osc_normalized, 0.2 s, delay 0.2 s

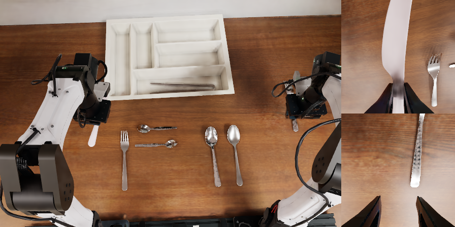R 323 -364 78, 0 -1 -100, -1 -100 1, 40. L 314 242 105, -5 3 -100, -18 -98 -2, 13. Camera 18 28 898, 37 -1 -93, -3 -100 0

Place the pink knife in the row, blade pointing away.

[0.031, -0.057, -0.006, 0.000, 0.000, 0.000, 0.11, -0.065, -0.176, -0.001, 0.002, -0.002, 0.023, 1.00]
